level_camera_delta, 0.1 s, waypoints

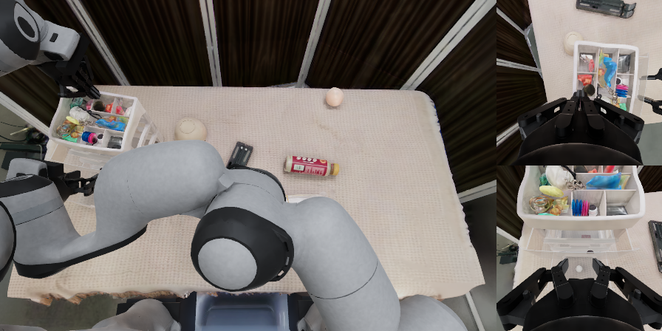R -443 690 238, 11 81 58, 98 0 -18, 54. L -414 588 439, 14 99 2, -17 4 -99, 1. Camera 843, 0 93 37, 100 0 0

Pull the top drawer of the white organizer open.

R502500486501500500509 L502530492496502499499
